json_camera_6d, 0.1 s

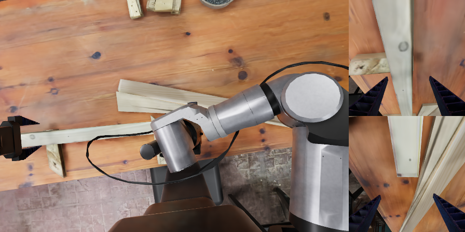R 85 35 703, 25 -5 97, -7 -100 -3, 102. L -503 70 723, 19 -4 98, -8 -100 -3, 81. Camera 791, -3 3 -100
{"right": {"position": [0.085, 0.035, 0.703], "rotation": [-0.966, 0.062, 0.250, -0.072, -0.997, -0.032], "gripper": 0.102}, "left": {"position": [-0.503, 0.070, 0.723], "rotation": [-0.979, 0.072, 0.191, -0.079, -0.997, -0.027], "gripper": 0.081}}

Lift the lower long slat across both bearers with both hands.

{"right": {"position": [0.121, 0.037, 0.702], "rotation": [-0.967, 0.052, 0.251, -0.061, -0.998, -0.030], "gripper": 0.103}, "left": {"position": [-0.472, 0.059, 0.720], "rotation": [-0.979, 0.046, 0.199, -0.053, -0.998, -0.027], "gripper": 0.082}}
